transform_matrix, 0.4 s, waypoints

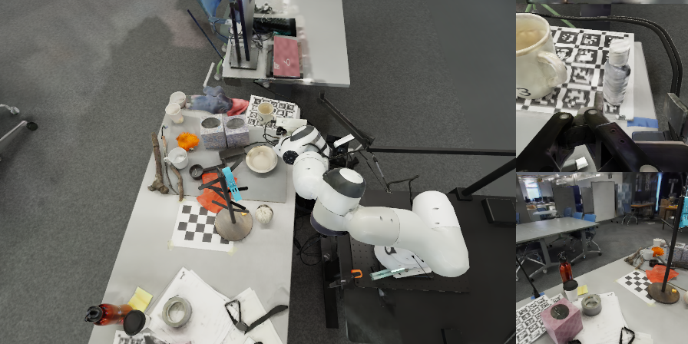R 409 -608 96, -6 -85 -53, -100 7 0, 59. Camera 538 254 1244, 2 -46 -89, -100 -4 0
matrix: -0.039 -0.997 -0.062 0.409 -0.529 0.074 -0.846 -0.608 0.848 0.000 -0.530 0.096; gripper: 0.059

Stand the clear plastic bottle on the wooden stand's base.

matrix: -0.032 -0.997 -0.065 0.413 -0.501 0.072 -0.863 -0.677 0.865 0.005 -0.502 0.058
